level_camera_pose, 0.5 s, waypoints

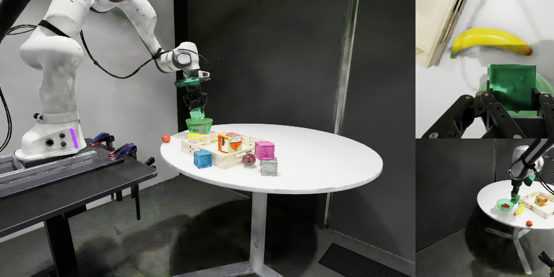R -55 214 1338, 13 99 -2, -92 13 36, 48. Camera 355, 0 26 97, 100 0 0
R486553585513599498408513536048

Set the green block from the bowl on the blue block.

R490555531498599486410504543008
